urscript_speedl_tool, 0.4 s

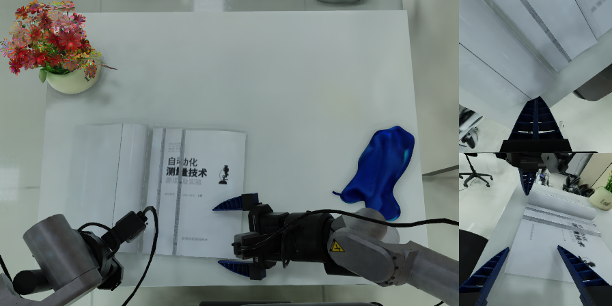R -13 1021 44, -82 57 3, -10 -20 97, 102. L -246 1023 -4, 0 100 0, 71 0 -70, 0. Camera 1043, 0 98 21, 100 0 0

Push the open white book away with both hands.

speedl(in_tool([-0.007, 0.027, 0.002, -0.17, -0.06, 0.13]), a=5) # right
rq_move(0) # right
speedl(in_tool([0.049, -0.061, 0.001, 0.00, -0.01, 0.22]), a=5) # left
rq_move(255) # left
